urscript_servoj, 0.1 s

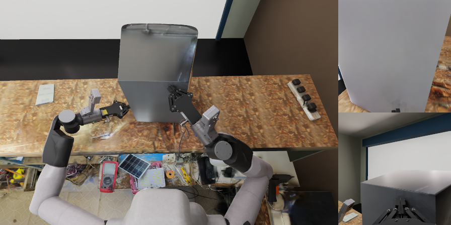R joints 59 40 -28 -131 83 31 -34, 425 -19 687, 73 61 31, 64 -77 1, 0. L joints -42 60 24 -97 -55 34 -52, 503 164 423, 42 -85 -31, -90 -44 0, 0. Camera 79 -3 1207, 44 -2 -90, -2 -100 1
servoj([1.0342, 0.6966, -0.4919, -2.2942, 1.4430, 0.5429, -0.5878]) # right
rq_move(255) # right
servoj([-0.7289, 1.0480, 0.4255, -1.6900, -0.9548, 0.5937, -0.9150]) # left
rq_move(255) # left

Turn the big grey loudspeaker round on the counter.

servoj([1.0328, 0.6991, -0.4913, -2.2884, 1.4412, 0.5418, -0.5846]) # right
servoj([-0.7304, 1.0498, 0.4243, -1.6919, -0.9547, 0.5945, -0.9140]) # left
